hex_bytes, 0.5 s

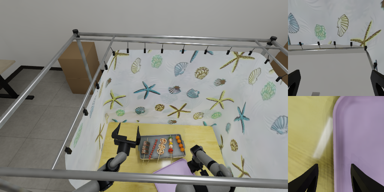R 405 1172 350, 10 96 -27, -92 -1 -39, 42. L -63 635 393, 14 -13 98, -99 -10 13, 89. Camera 1212, 1 72 69, 100 -2 0

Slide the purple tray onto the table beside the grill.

7F38098018078037F98A98027FA7FF80280E7FE02E
